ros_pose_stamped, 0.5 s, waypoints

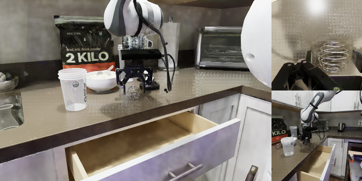R 569 -75 25, 0 0 -100, 34 94 0, 74. Camera -47 286 268, 82 -49 -31, -51 -86 0
pose: {position: {x: 0.5693, y: -0.0749, z: 0.0254}, orientation: {x: -0.171, y: -0.985, z: 0.000, w: 0.002}}
gripper: {position: 0.0739}

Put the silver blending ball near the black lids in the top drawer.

pose: {position: {x: 0.5704, y: -0.0743, z: 0.0250}, orientation: {x: -0.167, y: -0.986, z: 0.000, w: 0.001}}
gripper: {position: 0.0738}
